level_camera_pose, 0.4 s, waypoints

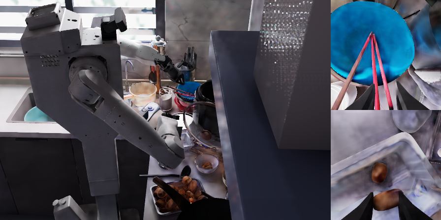R 65 1293 1601, 28 88 39, 94 -17 -29, 31. L 101 1120 1937, 54 82 20, 52 -13 -84, 25. Camera 1356, 0 56 83, 100 0 0
R516823650528588539594483471031 L525780734554582520552487416025

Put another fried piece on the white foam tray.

R516829651527588539594484470028 L525780734553583520553487416026
